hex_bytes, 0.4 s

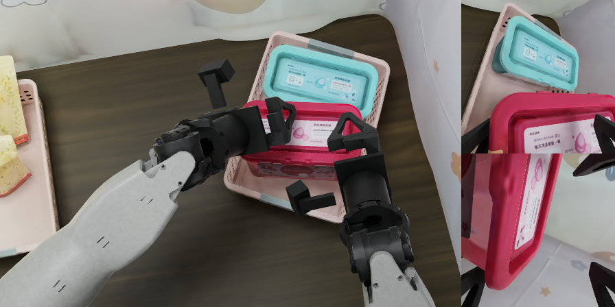R 178 1029 316, -4 52 86, -26 -83 49, 90. L 52 1063 364, 55 67 50, 79 -62 -4, 90. Camera 1257, 0 96 28, 100 0 0

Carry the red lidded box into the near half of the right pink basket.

8038008077E68027FF03280F7E38048038077FF01C
